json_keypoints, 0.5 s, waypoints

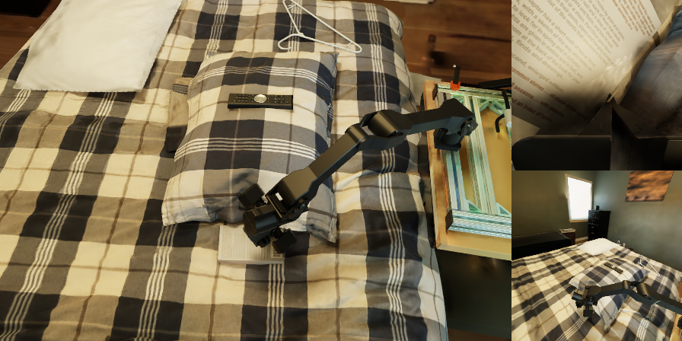R 482 289 68, 45 -23 -86, 69 -52 50, 0. Camera 381 857 1084, 11 -59 -80, -98 -18 0
{"arm": {"points": [428.0, 316.7, 171.5, 474.7, 294.6, 62.8, 488.5, 284.1, 72.7]}}

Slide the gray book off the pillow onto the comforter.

{"arm": {"points": [420.5, 324.0, 169.3, 466.8, 308.1, 59.3, 480.9, 297.4, 68.6]}}
